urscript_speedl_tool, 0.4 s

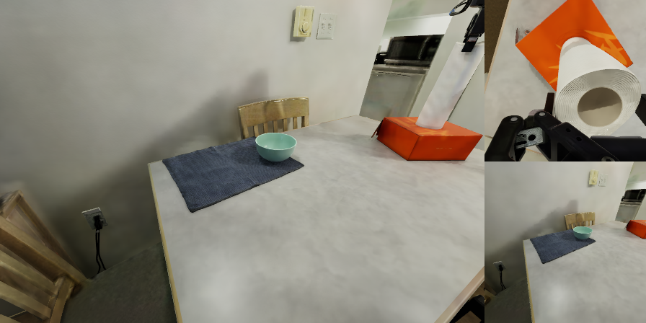R 710 23 707, 0 100 0, -65 0 -76, 83. Camera 373, -1 51 86, 100 2 0

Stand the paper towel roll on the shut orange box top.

speedl(in_tool([0.005, 0.007, -0.110, 0.00, -0.02, -0.01]), a=5)
rq_move(0)
